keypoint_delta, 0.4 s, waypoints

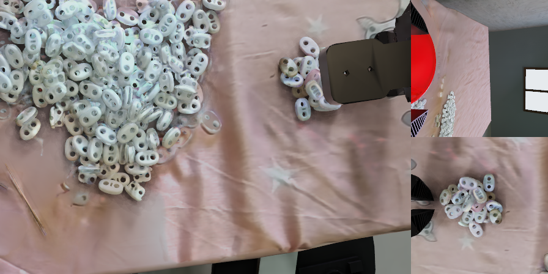R 345 844 77, -1 100 0, -18 0 98, 11. L -286 616 -1, 1 26 97, 100 -1 -1, 94. Camera 858, 19 98 1, 98 -19 0

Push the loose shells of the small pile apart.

R494498498499499503500499494
